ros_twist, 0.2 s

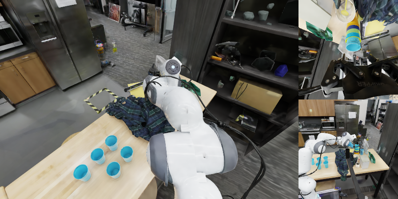R 516 -648 328, 44 -59 -68, 79 61 -2, 88. Camera 142 37 904, 40 -56 -73, -80 -59 1

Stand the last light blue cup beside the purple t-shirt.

twist: {linear: {x: 0.007, y: -0.049, z: 0.000}, angular: {x: 0.02, y: 0.01, z: -0.01}}
gripper: {position: 0.088}
